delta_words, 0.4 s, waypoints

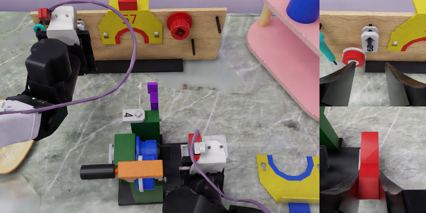R 74 631 231, -3 35 93, 100 -3 5, 26. L -199 547 488, -2 18 98, 100 -1 2, 52. Camera 706, -1 86 51, 100 1 0

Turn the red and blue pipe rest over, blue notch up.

R left 6 up 17 away 4 tipaway 1 tipleft 2 close 12 L down 1 away 1 tipaway 0 open 1
